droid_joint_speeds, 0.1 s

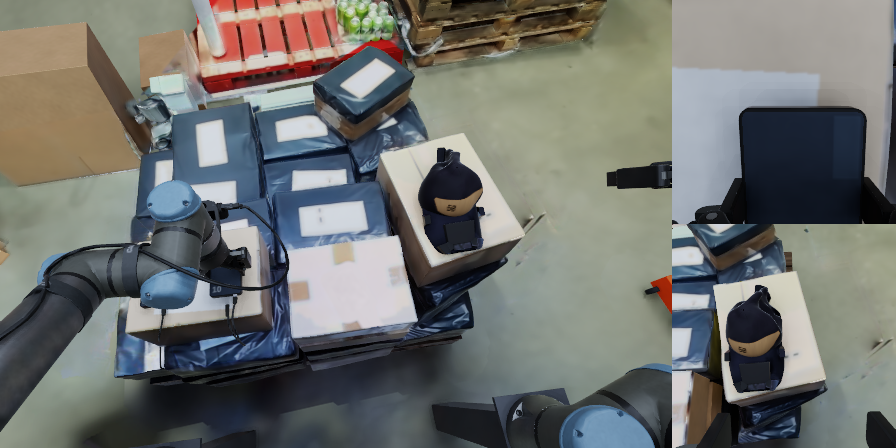R joints -73 -53 -110 -79 83 16, 367 -461 699, 49 0 -87, -1 -100 -1, 88. L joints -92 -94 -124 -58 90 -4, 412 248 350, -6 -2 -100, 2 -100 1, 73. Camera 125 25 1161, 43 -5 -90, -12 -99 0

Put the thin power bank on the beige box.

[0.00, 0.00, 0.00, 0.00, 0.00, 0.00, 0.00, 0.00, -0.02, -0.01, 0.03, 0.00, -0.01, 0.62]
